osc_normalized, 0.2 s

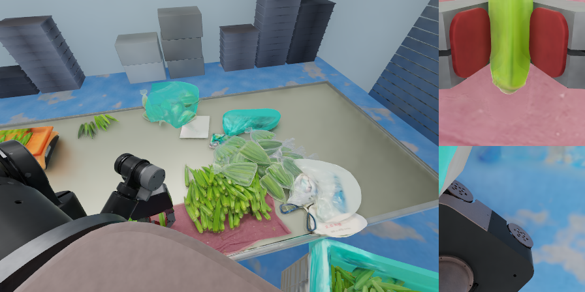R 143 -562 67, 0 0 -100, -79 -61 0, 106. L 189 395 37, -3 -4 -100, 75 -66 1, 19. Base. Head 30 48. Camera 66 41 862, 57 34 -75, 51 -86 -1

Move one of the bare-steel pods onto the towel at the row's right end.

[0.000, 0.000, 0.000, 0.000, 0.000, 0.000, -1.00, -0.044, -0.037, -0.064, 0.008, 0.006, 0.029, 0.66, 0.000, 0.000, 0.000, 0.000, 0.000]
